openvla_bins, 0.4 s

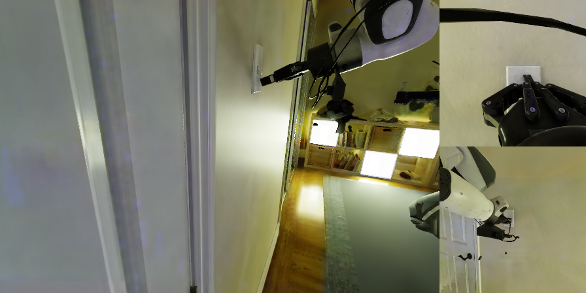R 127 -180 596, -86 20 47, -41 27 -87, 1. Camera 329, 1 -95 -31

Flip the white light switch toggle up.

128 128 128 128 128 128 0
